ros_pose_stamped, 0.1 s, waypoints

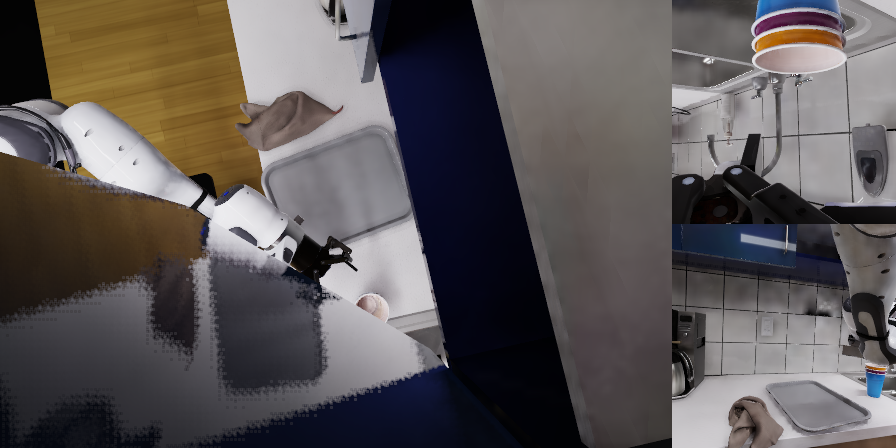R 514 -126 421, 53 -71 -46, 80 60 1, 87. Camera 515 -38 1362, 2 6 -100, 97 -23 0
pose: {position: {x: 0.5143, y: -0.1258, z: 0.4213}, orientation: {x: 0.385, y: 0.763, z: -0.230, w: 0.465}}
gripper: {position: 0.0869}

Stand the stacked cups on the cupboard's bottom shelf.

pose: {position: {x: 0.5218, y: -0.1238, z: 0.3940}, orientation: {x: 0.422, y: 0.721, z: -0.286, w: 0.469}}
gripper: {position: 0.0874}
